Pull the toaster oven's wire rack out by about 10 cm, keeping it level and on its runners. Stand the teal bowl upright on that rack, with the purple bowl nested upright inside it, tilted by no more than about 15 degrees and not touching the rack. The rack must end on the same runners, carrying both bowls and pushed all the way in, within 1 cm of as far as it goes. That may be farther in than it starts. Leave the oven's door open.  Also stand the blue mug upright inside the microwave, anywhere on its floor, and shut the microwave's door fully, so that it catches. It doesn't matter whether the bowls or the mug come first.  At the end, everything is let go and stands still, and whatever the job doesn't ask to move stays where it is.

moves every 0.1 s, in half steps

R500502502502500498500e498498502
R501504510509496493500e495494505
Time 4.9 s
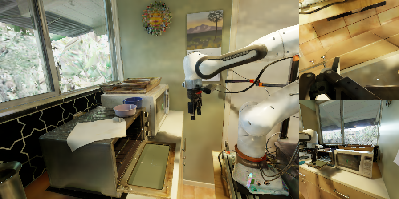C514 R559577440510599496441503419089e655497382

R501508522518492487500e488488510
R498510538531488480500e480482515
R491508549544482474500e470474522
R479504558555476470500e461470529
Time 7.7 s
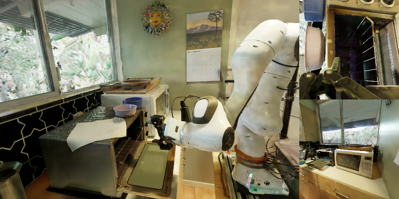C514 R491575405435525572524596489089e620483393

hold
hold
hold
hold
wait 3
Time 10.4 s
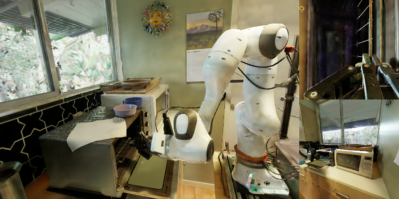C514 R470587399421523557524597495008e594484398

R501506508
R503506507
R503506507
R503506507
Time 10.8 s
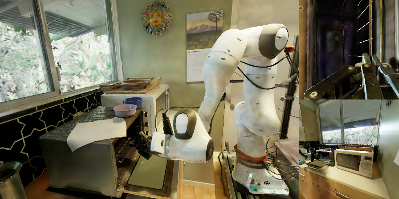C514 R470587399421523556524597494008e594484398

R524504504
R543500498
R570500492
R595498486
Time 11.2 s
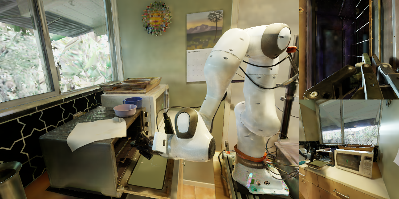C514 R472587399420524555525597494009e597483397

R614494481
R627490478
R627490476
R625490476
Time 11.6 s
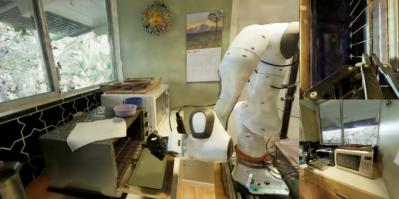C514 R486587396421525556526596493009e610482394

R606492479
R589494483
R562494489
R542496492
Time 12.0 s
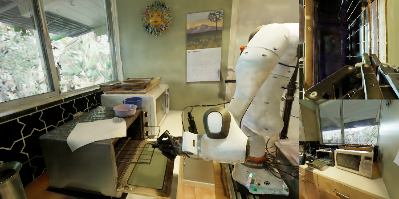C514 R496586394421525556525597493009e621483393

R529496494504502499537
R523498495504502499537
R521496495504502499536
R515490492506502501526
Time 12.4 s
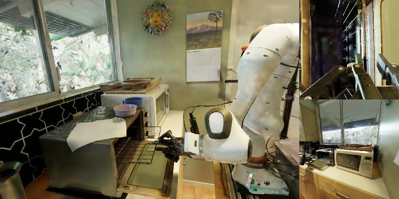C514 R498588395422526556526596492034e622483393

R509486491506500503516
R505484493506500503507
R502486498
R502490502
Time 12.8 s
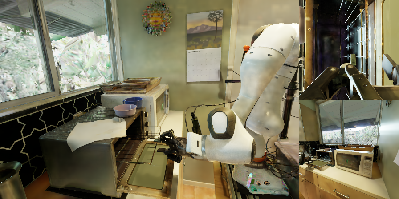C514 R499586393421525557526596494045e624483393

R500496502
hold
hold
hold
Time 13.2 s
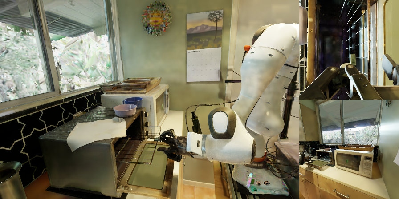C514 R499585394422524557525597494045e625483393

hold
R516498486
R532492474
R538462459490502497500
R540432451482506495500
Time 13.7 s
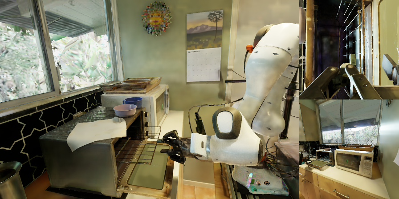C514 R503585390424527559527596492045e628484394

R530400446473508492500
R519382440467508489500
R511374439463508488500
R509376441461508488500
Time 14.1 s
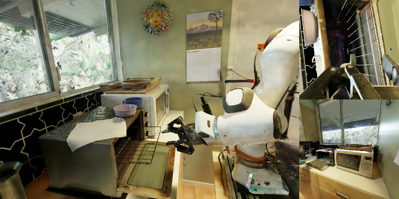C514 R508569381429540559531592475045e643488400

R502416458471504492500
R497450479483502493500
R494482497492502497500
R492496503
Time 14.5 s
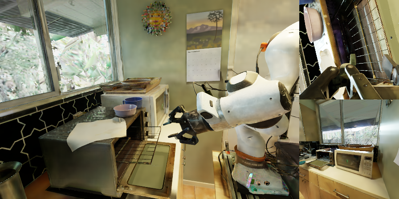C514 R509561377431547555533588467045e648490404

R492498503
R492498503
R492498501
R492498499
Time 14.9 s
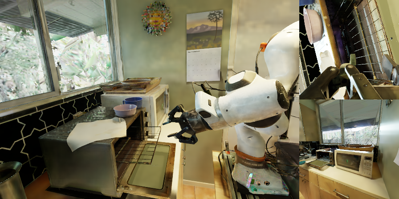C514 R509561378431547555533588466045e648490404

R494498497
R496500497
hold
hold
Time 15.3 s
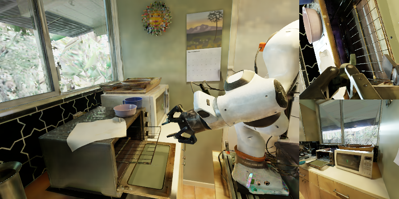C514 R508561377432548555534588465045e646489404

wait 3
R497498493e496498499
R490502474496498499500e481492495
R480508444490498499500e453482489
R467518408482498497500e422470482
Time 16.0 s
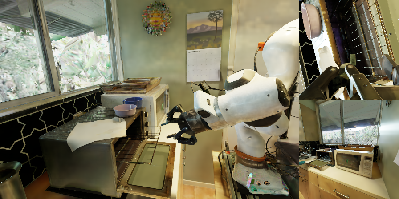C514 R507561374431549553535587465045e643488404

R456532372473498494500e387464471
R449548341465502491500e354462460
R443566314459504488500e327466450
R442582293454508485500e304478443
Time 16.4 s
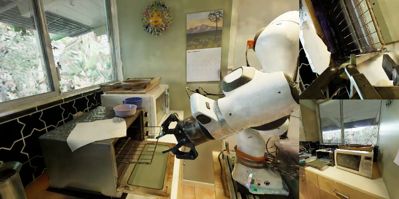C514 R501565352432559544538580453045e627484400

R443598281448512480500e287494436
R448610276445516476500e280514431
R454618277446522472500e280536429
R461624286448526470500e287556424
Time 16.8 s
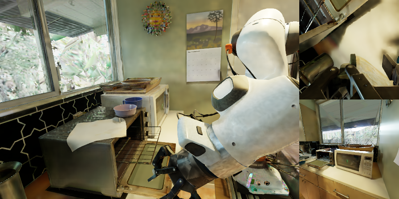C514 R495579321441575529543561433045e600484391

R467628299450530468500e299576426
R473624316450534466500e316588432
R476616337454536467500e337596439
R480604360460536470500e362596447
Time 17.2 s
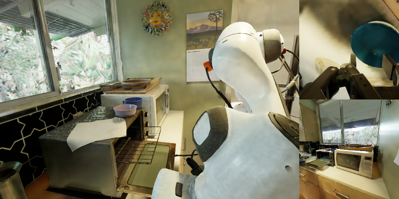C514 R492598296457588519541538417045e575495382

R485588383465532475500e389590457
R492568406473528480500e416576465
R496542433480522485500e445554478
R499516455487516490500e470532487
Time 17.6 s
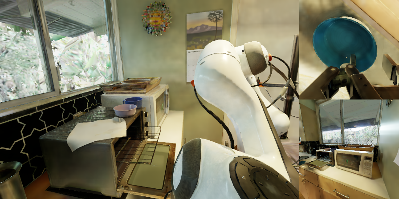C514 R491610285467594513535524410045e563505377

R500496472491512495500
R503486482494510499500
R504484486494508499500
R506486489496506499500
